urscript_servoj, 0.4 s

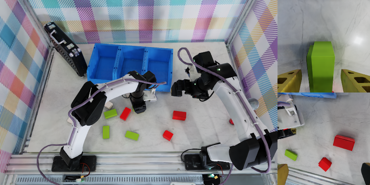R joints 14 75 77 -75 -15 16, 242 -197 215, 20 32 -93, 5 -95 -32, 92. L joints -46 124 95 -61 0 25, 283 10 25, -1 1 -100, -95 -32 1, 49. Camera -165 -12 950, 50 1 -87, -1 -100 -2
servoj([0.2519, 1.3037, 1.3383, -1.3139, -0.2653, 0.2749]) # right
rq_move(10) # right
servoj([-0.8045, 2.1687, 1.6517, -1.0599, -0.0007, 0.4403]) # left
rq_move(123) # left

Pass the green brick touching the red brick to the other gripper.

servoj([-0.8043, 2.1746, 1.6521, -1.0434, -0.0002, 0.4421]) # left
rq_move(125) # left
